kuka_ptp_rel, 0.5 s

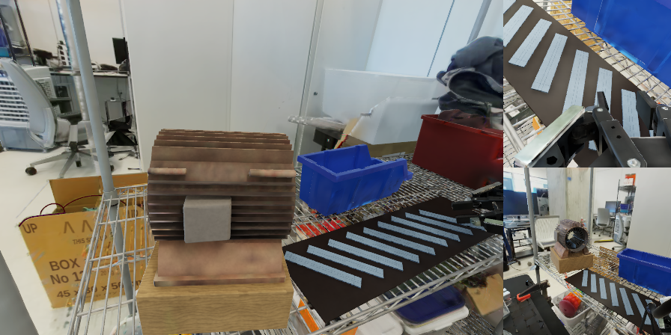R joints -31 48 -5 -109 87 114 7, 588 -182 71, 61 66 -45, 79 -53 30, 36. Camera 267 423 365, 87 -27 -42, -26 -96 7

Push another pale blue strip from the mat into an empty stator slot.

PTP_REL {A1 -1.93, A2 5.18, A3 -2.58, A4 9.59, A5 -4.45, A6 -2.80, A7 11.81}
GRIP(35.9)
